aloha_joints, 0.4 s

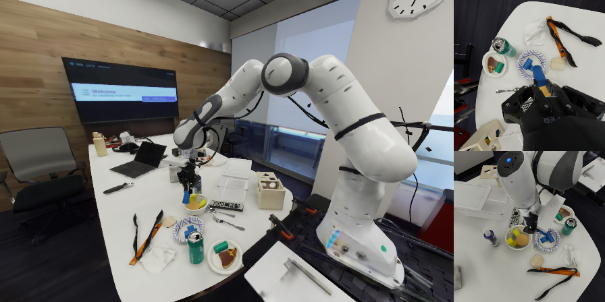R joints 18 41 4 -98 12 131 86, 578 277 202, -19 16 -97, 95 29 -13, 29. Camera -32 574 650, 70 -63 -34, -66 -75 2
[0.320, 0.707, 0.069, -1.718, 0.212, 2.289, 1.495, 0.33]

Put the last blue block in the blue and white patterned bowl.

[0.308, 0.879, 0.147, -1.559, 0.268, 2.219, 1.446, 0.00]
